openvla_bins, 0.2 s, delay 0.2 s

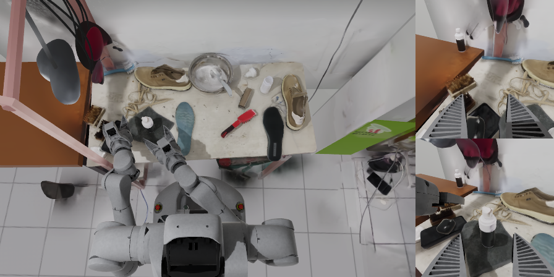R -231 -18 1229, -51 -54 67, 82 -54 19, 91. L -415 -72 1243, -38 -53 76, 89 -43 15, 79. Camera 1302, 1 -29 -96

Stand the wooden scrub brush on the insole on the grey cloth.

165 118 134 126 134 142 196 128 128 128 128 128 128 170
